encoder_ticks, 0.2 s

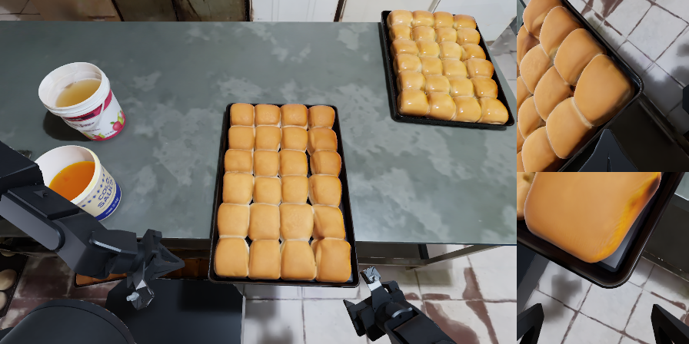R joints 45 51 -50 -67 -24 73 18, 112 -623 58, 43 22 -88, 46 -89 0, 79. L joints 60 2 -105 111 22 -12 -49, 162 -209 146, 1 -71 -70, -61 56 -56, 0. Camera 78 -391 754, 45 2 -89, 3 -100 -1
2562,2629,1474,1286,1774,2875,2252,79,2734,2072,849,3310,2297,1917,1488,0

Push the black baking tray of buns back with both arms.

2552,2636,1524,1298,1799,2841,2194,80,2714,2099,821,3262,2249,1879,1553,0
